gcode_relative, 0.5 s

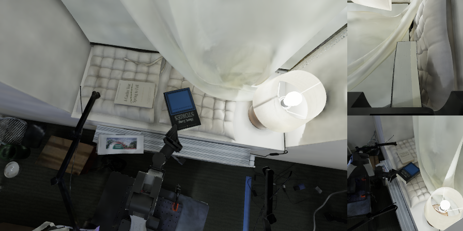R 520 7 124, 95 -32 -5, -5 0 -100, 42. Camera 364 -45 1046, 22 8 -97, 33 -95 0

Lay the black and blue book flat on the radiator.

G91 G1 X-12.9 Y-23.2 Z3.0 A-0.3 B1.1 C12.2 S0.6
